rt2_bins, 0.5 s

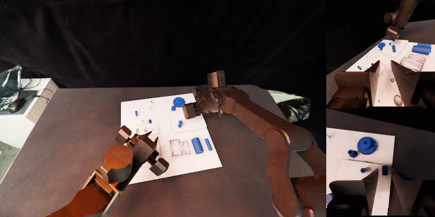R 530 -196 48, 49 15 -86, 29 -96 1, 29. L 367 6 109, 82 -46 -35, -57 -75 -33, 25. Camera 164 -24 556, 59 -2 -81, -2 -100 1

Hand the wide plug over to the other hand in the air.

0 128 128 128 128 128 129 250 128 128 128 128 128 128 178
